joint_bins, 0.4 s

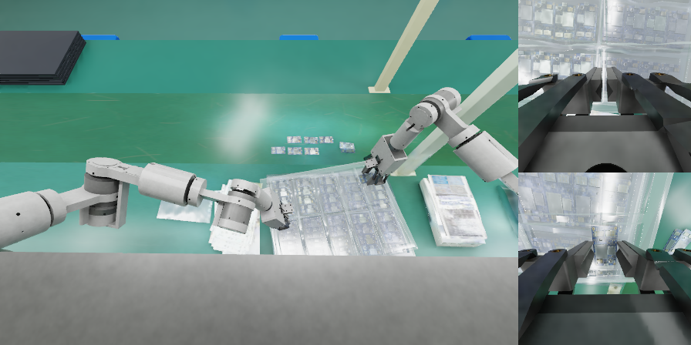R joints 123 -60 -115 -79 45 95 -67, 510 -388 84, 1 -1 -100, 98 19 1, 33. L joints 44 100 -5 -77 -33 65 -27, 343 -77 89, 7 -34 -94, -98 -19 0, 6. Torso joints 10. Base. Camera 107 2 898, 46 1 -89, 1 -100 -1

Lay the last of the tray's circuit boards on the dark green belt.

128 128 128 125 128 132 131 92 128 128 128 128 128 128 128 0 128 128 128 128
